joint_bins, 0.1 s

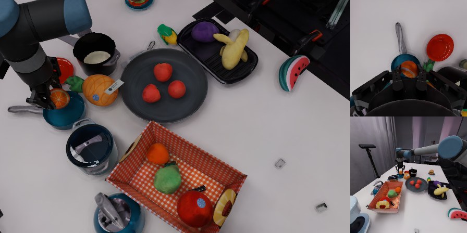R joints -202 -25 37 -103 -89 29, 859 -200 69, 1 1 -100, -78 -63 -1, 44. Camera 884 314 753, -29 -34 -89, -75 66 0

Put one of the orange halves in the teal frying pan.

128 129 129 126 128 128 29
